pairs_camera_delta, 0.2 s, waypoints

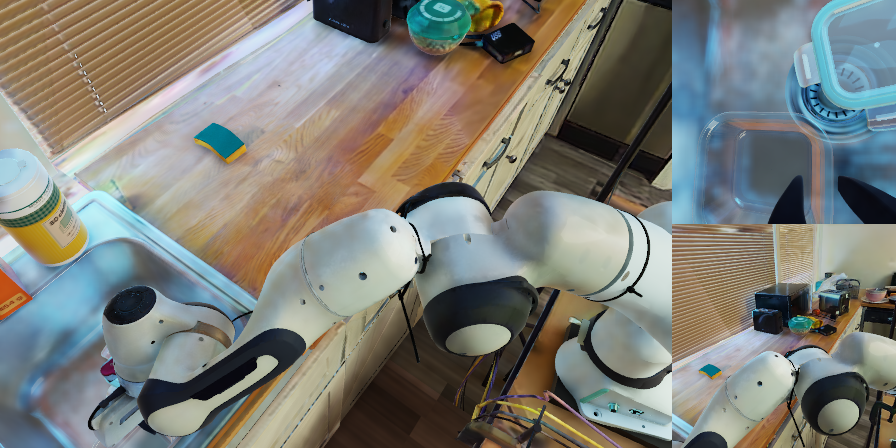R -314 356 880, -10 75 65, 59 -48 65, 33. Camera 984, 0 -57 -82

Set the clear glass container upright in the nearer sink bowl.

position x=+7 y=-39 z=-38 rotation rx=+1.7 ry=+0.6 rz=-0.4 grip=+7
